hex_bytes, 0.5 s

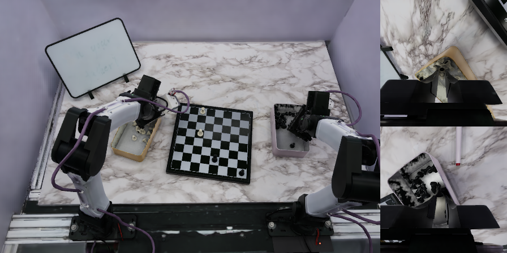R 385 928 496, 15 84 52, 84 17 -52, 27. L -167 928 541, 5 91 42, 50 34 -80, 19. Camera 953, 1 88 48, 100 -1 0

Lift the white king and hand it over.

7FF8027FF8047FC7F9FFF7F38158027DB7F77FAFFF
